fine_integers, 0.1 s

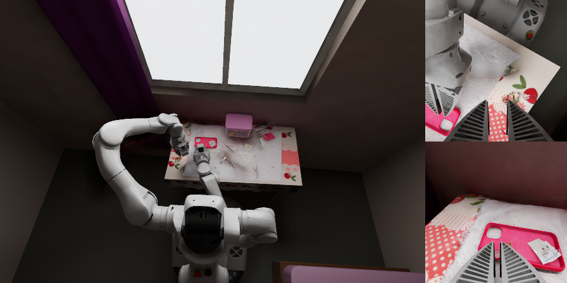R 536 80 38, 79 17 -58, 20 -98 0, 8. L 445 174 115, 0 0 -100, -47 88 0, 29. Camera -126 -44 1389, 46 3 -89, 4 -100 -1
53597,8030,3817,-27010,-2733,-13834,841,44458,17372,11481,7612,-30465,21,2914

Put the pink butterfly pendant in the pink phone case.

54545,8847,3658,-27083,-2402,-14024,329,44468,17367,11493,7596,-30485,4,3048
